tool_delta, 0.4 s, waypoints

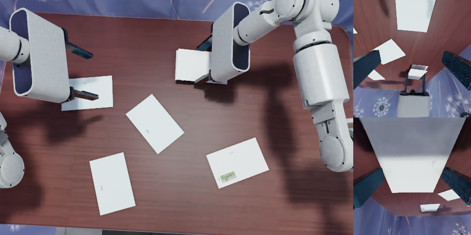R 66 748 323, -42 91 2, -7 -1 -100, 90. L -203 642 249, 40 91 9, -18 -2 98, 94. Camera 785, 0 97 23, 100 0 0

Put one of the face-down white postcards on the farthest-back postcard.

R505493516502508496495 L500500500
